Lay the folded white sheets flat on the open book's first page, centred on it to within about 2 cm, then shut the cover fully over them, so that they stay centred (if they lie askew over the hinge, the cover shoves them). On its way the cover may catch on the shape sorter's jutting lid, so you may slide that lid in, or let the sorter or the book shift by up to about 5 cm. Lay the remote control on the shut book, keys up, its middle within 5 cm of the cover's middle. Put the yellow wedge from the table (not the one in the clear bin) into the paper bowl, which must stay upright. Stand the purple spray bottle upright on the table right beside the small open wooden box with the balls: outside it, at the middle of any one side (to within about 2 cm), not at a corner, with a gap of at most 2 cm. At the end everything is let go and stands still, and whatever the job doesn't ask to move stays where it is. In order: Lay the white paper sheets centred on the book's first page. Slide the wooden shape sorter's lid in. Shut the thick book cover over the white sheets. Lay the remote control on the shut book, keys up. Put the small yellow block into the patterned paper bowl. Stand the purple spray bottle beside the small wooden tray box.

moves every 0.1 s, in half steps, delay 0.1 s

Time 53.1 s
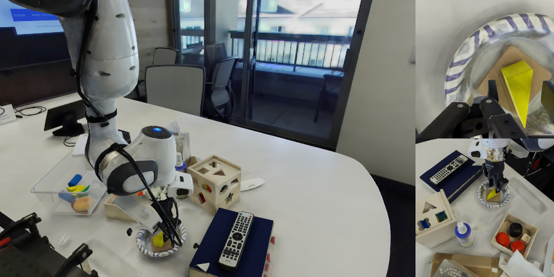C526 R463641396492599508419489557045e435479350

R502360564498446499508
R506394582497430497511
R511424595497422497505
R520446605497418497510
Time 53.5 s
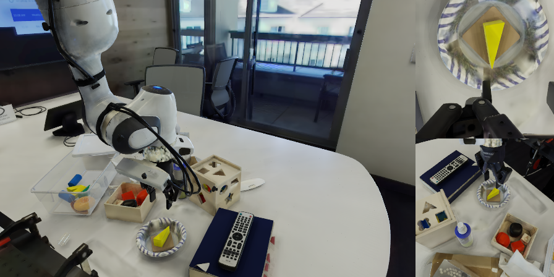C526 R463624408493600505405492530058e426470347

R526456612497416497506
R528460617497416497512
R531464620499416497507
R531468625499416497512
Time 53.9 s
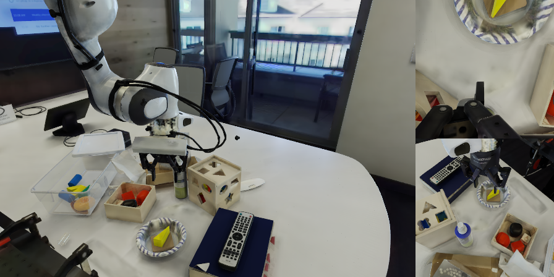C526 R466615424496600502401497489071e425470350

R533472626498416499506
R535474626498416499511
R534474628498416499506
R535482626499416497510
